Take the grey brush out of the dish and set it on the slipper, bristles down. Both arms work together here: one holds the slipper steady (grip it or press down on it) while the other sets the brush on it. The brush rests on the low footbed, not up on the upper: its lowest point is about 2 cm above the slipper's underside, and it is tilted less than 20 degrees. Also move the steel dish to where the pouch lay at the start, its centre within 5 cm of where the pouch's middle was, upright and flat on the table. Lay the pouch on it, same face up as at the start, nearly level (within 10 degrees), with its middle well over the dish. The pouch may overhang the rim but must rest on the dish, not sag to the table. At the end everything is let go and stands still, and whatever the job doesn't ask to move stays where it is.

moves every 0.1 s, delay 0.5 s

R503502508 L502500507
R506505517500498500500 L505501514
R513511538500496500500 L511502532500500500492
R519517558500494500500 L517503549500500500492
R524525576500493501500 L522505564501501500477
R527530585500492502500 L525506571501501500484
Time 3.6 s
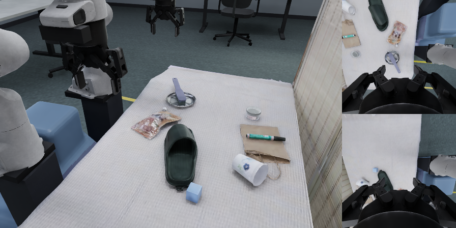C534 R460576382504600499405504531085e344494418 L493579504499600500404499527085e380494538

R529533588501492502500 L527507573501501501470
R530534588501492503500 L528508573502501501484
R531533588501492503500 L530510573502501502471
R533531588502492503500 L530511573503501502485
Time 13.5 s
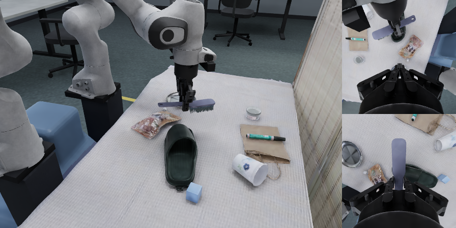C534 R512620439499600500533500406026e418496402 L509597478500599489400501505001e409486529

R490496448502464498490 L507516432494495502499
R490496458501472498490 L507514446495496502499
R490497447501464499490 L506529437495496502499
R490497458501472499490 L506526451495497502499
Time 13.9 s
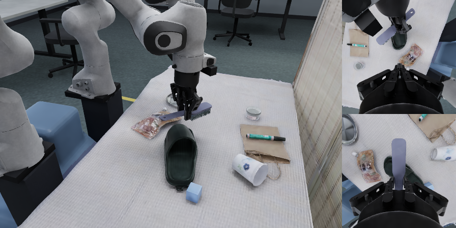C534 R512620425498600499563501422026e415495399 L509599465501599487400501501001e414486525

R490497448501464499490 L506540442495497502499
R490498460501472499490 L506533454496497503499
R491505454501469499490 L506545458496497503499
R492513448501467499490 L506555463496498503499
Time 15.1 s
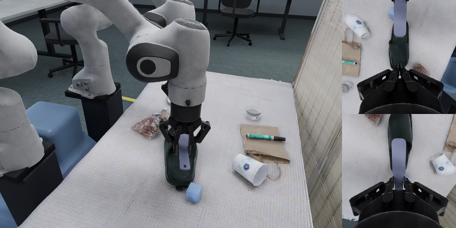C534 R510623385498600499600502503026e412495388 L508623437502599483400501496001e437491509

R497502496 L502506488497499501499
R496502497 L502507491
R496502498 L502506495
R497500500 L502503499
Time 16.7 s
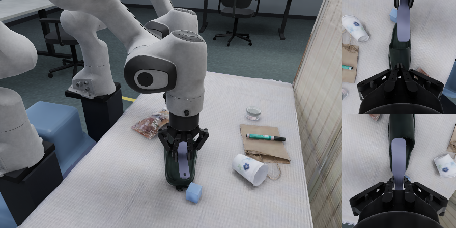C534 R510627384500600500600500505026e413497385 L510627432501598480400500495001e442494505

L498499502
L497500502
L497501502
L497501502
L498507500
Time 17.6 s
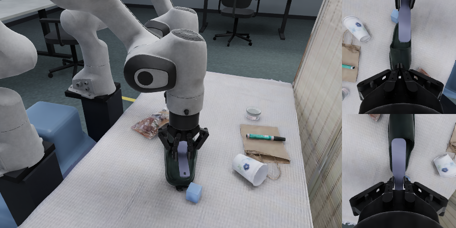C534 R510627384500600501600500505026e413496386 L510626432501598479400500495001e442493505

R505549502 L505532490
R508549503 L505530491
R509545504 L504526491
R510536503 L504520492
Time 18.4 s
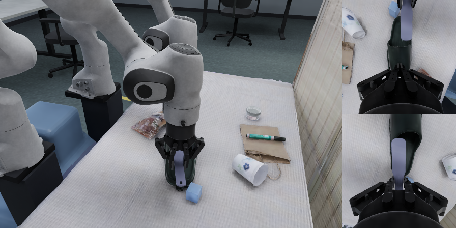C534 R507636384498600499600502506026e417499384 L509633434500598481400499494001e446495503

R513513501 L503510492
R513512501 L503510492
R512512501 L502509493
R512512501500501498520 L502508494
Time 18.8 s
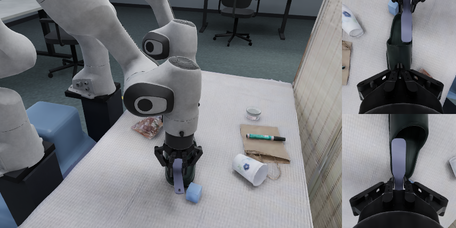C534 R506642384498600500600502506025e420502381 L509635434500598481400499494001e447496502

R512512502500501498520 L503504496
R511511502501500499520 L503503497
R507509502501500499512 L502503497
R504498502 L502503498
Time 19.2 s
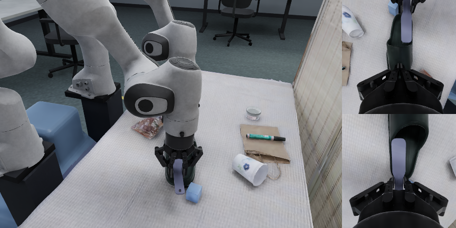C534 R507643384498600500600502506025e421503381 L509636433501598480400500494001e448497501

R501486501 L502503499
R501464506 L502494501
R501445512 L502485502
R503436530 L506472518501499501499
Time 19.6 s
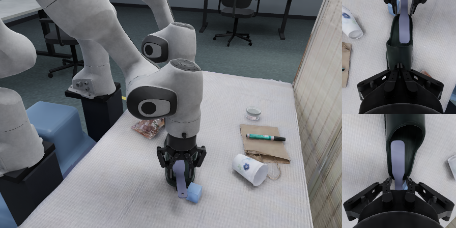C534 R509644384499600500600501505045e422504380 L509637432501598480400500494001e448497501

R505434545 L509460534502497501499
R505450554499515502500 L513461559504494501499
R505468558499532503500 L516465579505492501499
R505485558500546503500 L515474593506491501514
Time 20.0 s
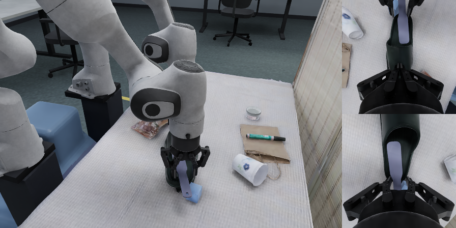C534 R512643386501600501600499505045e423505379 L510637432501598480400500494001e448497501

R506495556501553503500 L511483599507490501511
R508499553501556503500 L509487599507490502521
R511500552502557503500 L507488595507490502510
R512501553502557503500 L507488592506491502520
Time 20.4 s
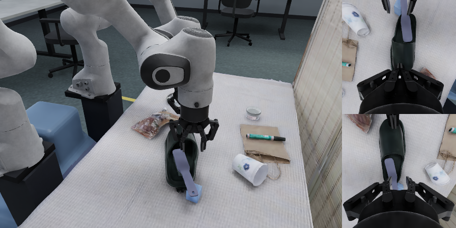C534 R518627398502600501600498497045e420500386 L514632438502598481401500490001e446496504

R512501554503557503500 L507487590506491502511
R508502555503558503500 L506487589505491503518
R504501556503558502500 L506487589505490503508
R495500556502558502500 L506489588505490503507
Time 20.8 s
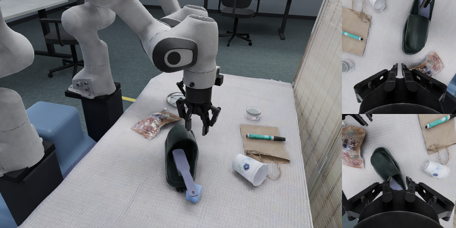C534 R522625415502600499584497446045e423500394 L522630464503599488402500478017e443492512

R489499556502558502500 L507491587505490503500
R479498554502558502500 L505506573504493503500
R473496552502557502500 L504521560502496503500
R466496547502557502500 L502530537501499503500
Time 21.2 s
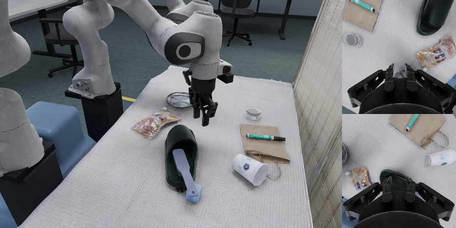C534 R527627431502600499539498408045e428503401 L529630489503600494406501467036e443491517

R461494544502558501500 L501534519
R457493540502558501500 L502525506
R453492538502558500500 L502513500
R451490536501558500500 L502502499
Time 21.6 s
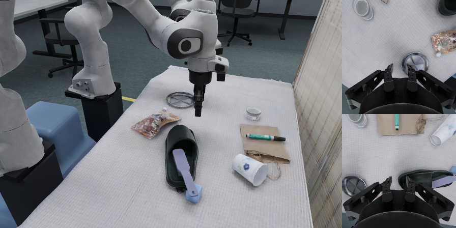C534 R525629449502600499480499402045e431504409 L533631514502600499410501457039e445492522

R450489535501558500500 L502495498
R449493536501555500500 L501493499
R449498536501552500500 L499494499
R453513533501536500500 L497495500
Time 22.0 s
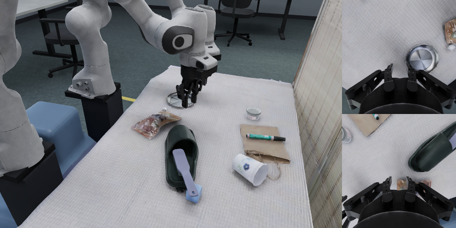C534 R517631464500600499428500431045e430504417 L533640521500600501410500457039e452495522

R457526529501521500500 L496495500
R470529517502509501500 L496495500
R482530507501504501500 L495496500
R492520498 L495497499
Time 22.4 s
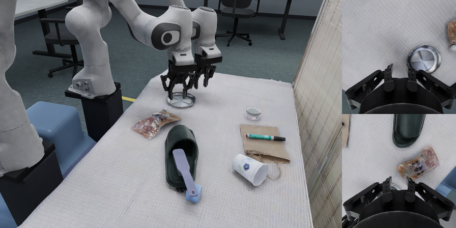C534 R506632478500600499402500482045e426503423 L534641521500600501410500457039e454496521

R498509494 L495498499
R499500495 L496500500
R500494497 L496501500
R499492498 L497501501
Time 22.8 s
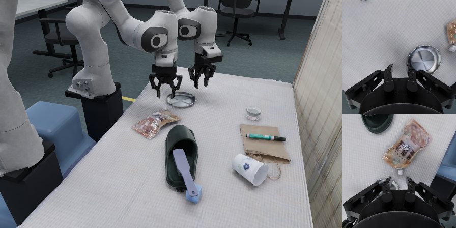C534 R494639488500600499400500505045e425503429 L534640521500600500410500457039e453495522

R499492498 L498501500
R498492498
R497493498
R497493497
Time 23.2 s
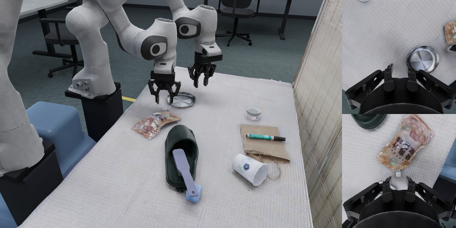C534 R493645488499600499400499506045e427506431 L534639521499600500410499457039e453495522

R496495497
R495497497
R495499497
R496501498
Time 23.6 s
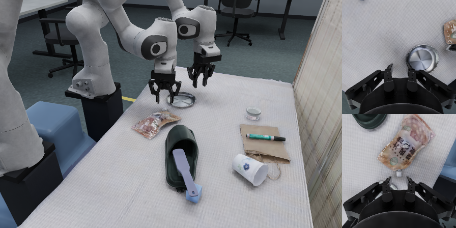C534 R494644488500600500400500506045e427506431 L533640521499600500410499457039e452495522

R497501499
hold
hold
hold
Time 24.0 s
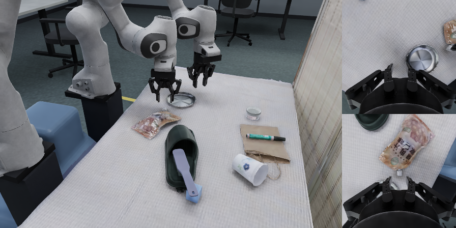C534 R494642488501600500400501506045e426505430 L533640521499600500410499457039e452495522

hold
hold
R502506500
R503512500
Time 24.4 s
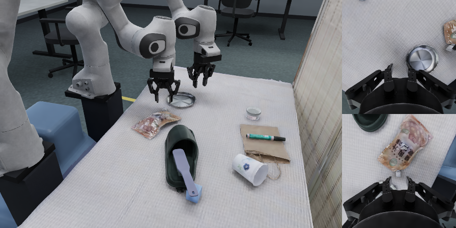C534 R493643487500600499400500506045e426504430 L533640521499600500410499457039e452495522

R504517500
R504521499
R505524500
R506524500
R507520501
R508519501
R508518501
R508518501
R508517501
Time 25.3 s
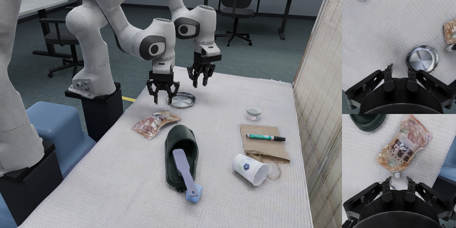C534 R492645487499600499400499506045e427505430 L533640521499600500410499457039e452495522

R508516501
R508514501
R508512502
R508511502
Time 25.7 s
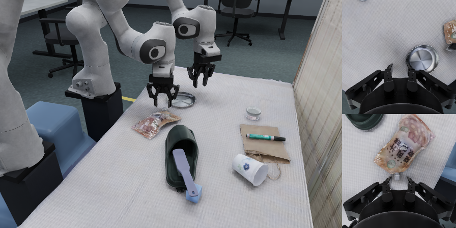C534 R492648486499600499400499506045e428507431 L533640521499600500410499457039e452495522

R508510503
R507510503
R505508503
R504505503
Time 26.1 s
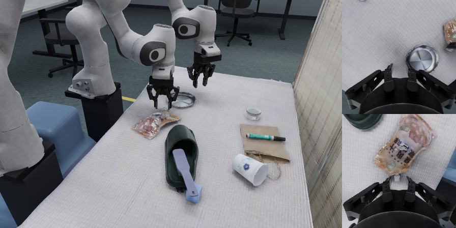C534 R492649486499600499400499506045e429507431 L533640521499600500410499457039e452495522

R502501502
R501498501
R500497500
R499497499
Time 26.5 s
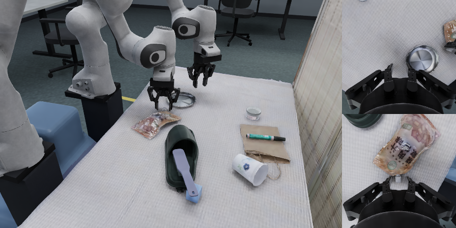C534 R493651486500600499400500506045e430508431 L533640521499600500410499457039e452495522

R499497498
R498498498
R498498498
R498498498
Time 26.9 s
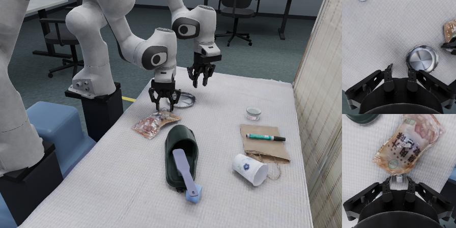C534 R494653487500600500400500506045e431510432 L533640521499600500410499457039e452495522

R498498498
R498498498
R498498498
R498498498
R498498498
R498498498
R498498498
R498498498
R499498498
R499499499
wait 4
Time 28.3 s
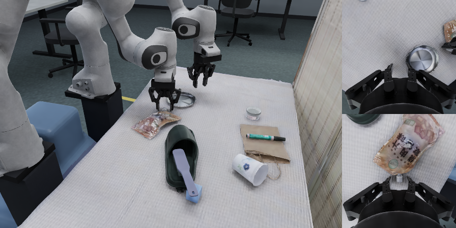C534 R494652486500600499400500506045e431510432 L533640521499600500410499457039e452495522

R501501501501500500460
R501501501501500500460
R501501501501500500460
R501501501501500500472
R501501501501500500483
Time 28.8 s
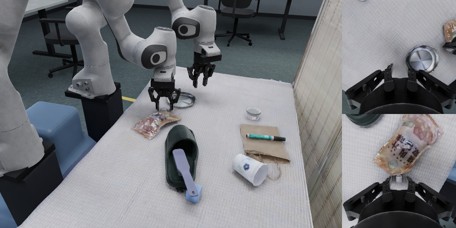C534 R494652486500600499400500506045e430509432 L533640521499600500410499457039e452495522

R501501501501500500482
R501495500501500500482
R501490500
R498478499500498500490
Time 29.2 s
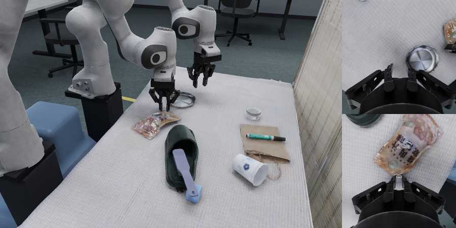C534 R494652486500600499400500506017e430509432 L533640521499600500410499457039e452495522

R494467498
R482458494498492500490 L493500497
R470453489497487501490 L485500493
R458456484496483501490 L477509489
R450461479495481501490 L470517486
R450468477495482500490 L475524490
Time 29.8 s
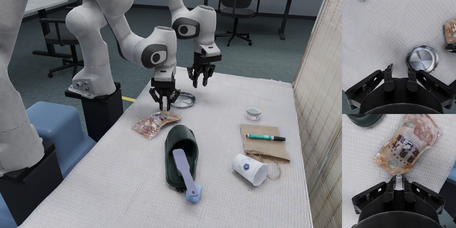C534 R494651486501600499400501506018e429508431 L533640521499600500410499457039e452495522

R453474477495483500490 L483530493
R463479481496486500490 L492527496
R473482485497488500490 L498524498
R485486490498491500490 L500516498
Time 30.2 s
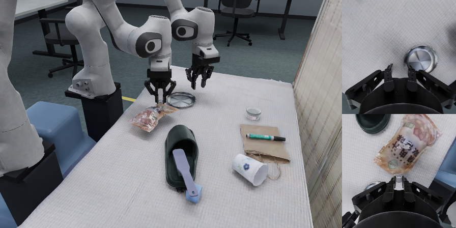C534 R488641484501600497400501496018e422501429 L530642519499600500410499457039e453495521

R493489494499494500490 L502509498
R498492497499496500490 L504503498
R500493499500497500490 L505500497
R500493500500497500490 L505499497
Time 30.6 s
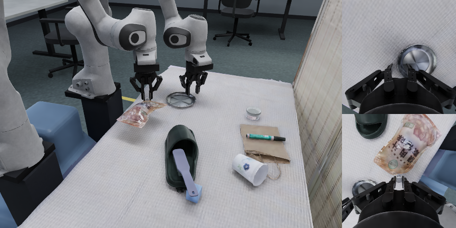C534 R475635479502600493402500482018e411494425 L524649517500600501410500456039e455496520

R500493500500497500490 L505499497
R500493500 L504499498
R500494500 L503500500
R500496500 L501501502
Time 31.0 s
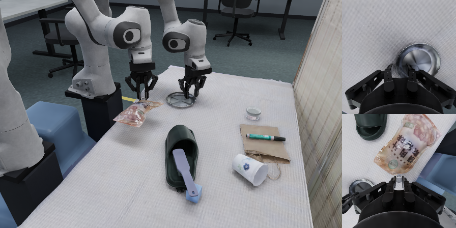C534 R472634477502600492402501479018e407493424 L524653518499600501410500456039e458498519

R499498500 L500501502
L499501501
R499501500
R499502501
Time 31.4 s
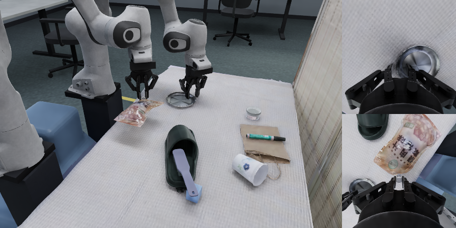C534 R473633477503600492403501477018e407492424 L525652516500600500410500456039e458498519

hold
hold
hold
hold
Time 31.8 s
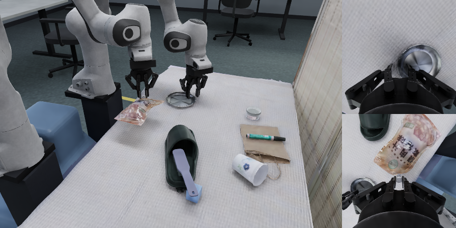C534 R473631477503600491403501476018e406492423 L525652517500600500410500457039e458498520

hold
L499500500500500500460
L499500500500500500460
L499500500500500500461
